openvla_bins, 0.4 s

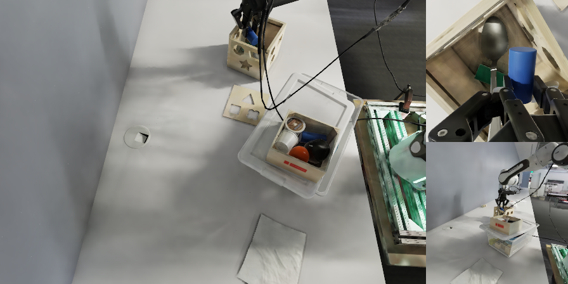R 118 -358 845, 0 45 89, -91 38 -19, 29. Camera 723, 1 -45 -89

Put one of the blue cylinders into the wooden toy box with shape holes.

128 109 91 127 127 128 250
